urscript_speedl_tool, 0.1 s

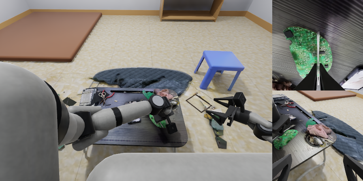R 350 491 381, -69 28 67, 66 -15 74, 79. L 115 624 401, -12 97 21, -91 -2 -42, 4. Base. Camera 656, 0 71 70, 100 0 0

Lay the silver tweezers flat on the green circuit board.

speedl(in_tool([0.000, 0.000, 0.000, 0.00, 0.00, 0.00]), a=5) # right
rq_move(27) # right
speedl(in_tool([0.003, -0.018, 0.009, 0.02, 0.01, -0.01]), a=5) # left
rq_move(255) # left
set_base([0.000, 0.000, 0.00])
